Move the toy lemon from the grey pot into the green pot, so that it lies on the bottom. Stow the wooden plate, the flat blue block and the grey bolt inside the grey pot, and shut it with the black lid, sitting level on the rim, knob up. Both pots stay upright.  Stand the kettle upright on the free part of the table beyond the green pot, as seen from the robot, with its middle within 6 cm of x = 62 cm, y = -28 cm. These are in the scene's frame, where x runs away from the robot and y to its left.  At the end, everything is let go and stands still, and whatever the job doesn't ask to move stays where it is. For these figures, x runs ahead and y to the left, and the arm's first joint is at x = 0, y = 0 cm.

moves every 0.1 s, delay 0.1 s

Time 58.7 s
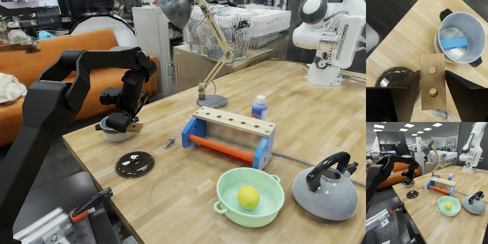C529 R447597415469591528522478595038

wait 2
R499500501
R499500503500503500500
R497501506500506500500
R496502509499510500500
R496502511499513500500
R495502514499515501500
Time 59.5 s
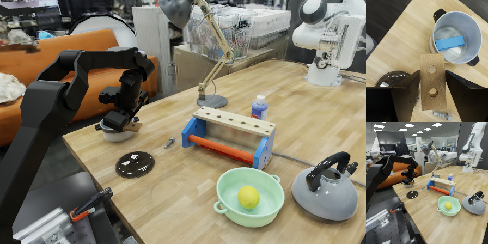C529 R445598418472591531533479592038

R494502516500517501500
R493502517500519501500
R491502518500520503500
R491501519500521504500
R491500520501522504500
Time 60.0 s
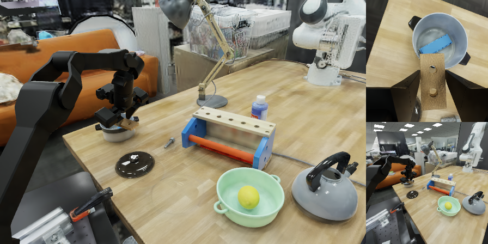C529 R442599427481591538561481577038

R490499520502522504500
R489499519502521505500
R490500518502521506500
R490498518503520506500
R490498516503518506500
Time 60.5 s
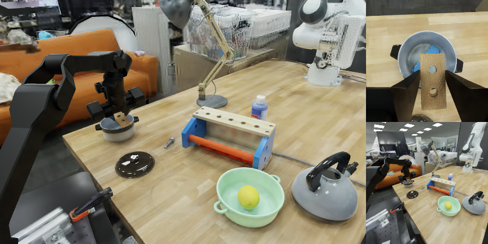C529 R436599437490588546586484548038

R489498514503516506500
R491498512503514506500
R493499509502511505500
R496500506501509504500
R498499504501505502500
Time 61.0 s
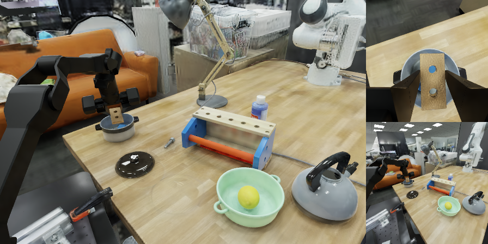C529 R432598442494586551595490528038

R499498502
hold
hold
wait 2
R500516502498504501500
R501543503494510501500
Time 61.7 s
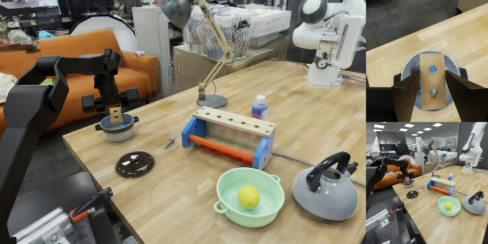C529 R432599443494585552596491525038

R500551503493512501500
R501531500496507500500
R500505501
R499498501
hold
